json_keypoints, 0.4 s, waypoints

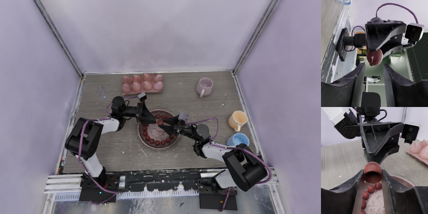R 258 -8 220, 30 94 17, 95 -31 -1, 29. L 278 37 216, -4 -100 0, 1 0 100, 33. Camera -105 -13 1002, 50 2 -86, 5 -100 0
{"right": {"points": [221.4, -120.1, 199.9, 234.5, 0.0, 220.3, 281.5, -15.3, 220.0]}, "left": {"points": [283.4, 157.1, 216.3, 278.7, 37.2, 242.6, 278.1, 37.3, 189.5]}}

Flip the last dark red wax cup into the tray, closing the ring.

{"right": {"points": [223.4, -119.3, 202.7, 239.6, -0.3, 223.6, 280.5, -13.6, 223.8]}, "left": {"points": [283.2, 157.2, 220.6, 278.6, 36.8, 244.7, 278.7, 37.7, 192.3]}}
